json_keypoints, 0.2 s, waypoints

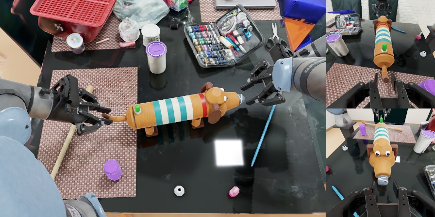R 463 -235 87, -13 71 -69, 98 19 0, 49. L 383 173 105, 14 -73 -67, -98 -19 0, 35. Camera 1 -7 854, 48 3 -88, 1 -100 -2
{"right": {"points": [478.8, -319.7, 169.5, 429.0, -240.9, 86.5, 496.4, -228.2, 86.5]}, "left": {"points": [365.9, 260.4, 185.3, 356.4, 167.7, 104.9, 410.0, 178.1, 105.1]}}

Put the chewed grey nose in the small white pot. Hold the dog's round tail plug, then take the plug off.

{"right": {"points": [475.4, -308.5, 157.9, 425.4, -229.7, 75.1, 492.5, -217.0, 74.9]}, "left": {"points": [368.3, 237.5, 163.9, 358.3, 144.4, 83.9, 412.5, 155.0, 83.9]}}
